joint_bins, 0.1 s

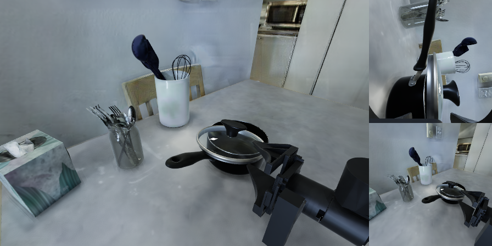R joints 29 135 60 72 28 -79, 522 154 92, 100 1 -5, 5 -16 99, 61. Camera 393 475 373, 64 -56 -52, -67 -75 -2

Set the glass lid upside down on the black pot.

127 127 130 127 127 129 161
